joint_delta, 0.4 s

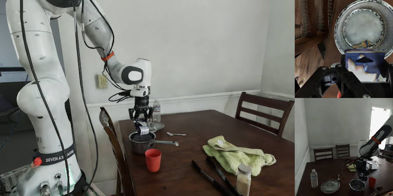R joints -30 -6 28 -152 9 143 98, 406 -13 169, -6 5 -100, 95 -29 -8, 55. Camera -137 -623 498, 68 70 -22, 71 -71 -3

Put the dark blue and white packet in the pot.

R508563540539344510671460
